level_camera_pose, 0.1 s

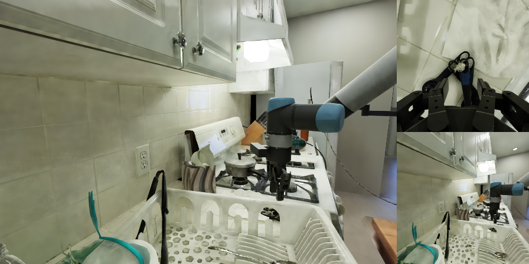R 249 295 594, 0 100 0, -1 0 100, 45. Camera 380, 0 15 99, 100 2 0
R562574398500600500499500600045

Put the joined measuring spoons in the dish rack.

R565577401500600499497501600045
